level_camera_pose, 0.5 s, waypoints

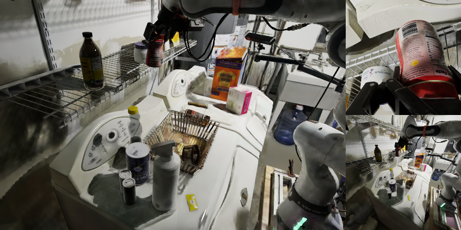R -63 198 840, -40 85 33, -71 -6 -70, 69. Camera 630, 3 53 85, 100 -6 0
R484549460460585533429494430069

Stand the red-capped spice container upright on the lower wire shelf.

R462552461466587536427500431029
